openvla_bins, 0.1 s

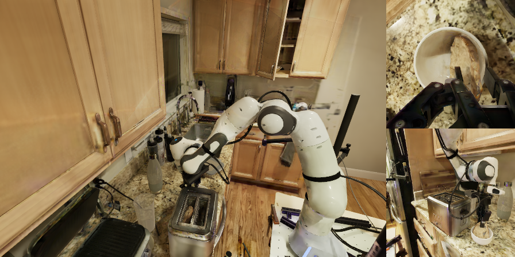R 8 356 1048, 27 87 42, -75 46 -48, 35. Camera 848, 0 -90 -43

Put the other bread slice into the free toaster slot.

128 128 128 128 128 128 103
